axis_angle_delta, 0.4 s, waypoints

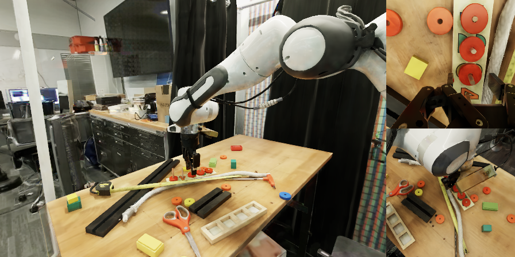R 698 -26 38, -1 0 -100, -94 34 1, 51. Camera 130 478 406, 71 -66 -24, -69 -73 -4

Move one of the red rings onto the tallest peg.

position: -0.1 0.1 -1.7; rotation: -0.39 -0.74 -0.56 0.6; gripper: 5.1
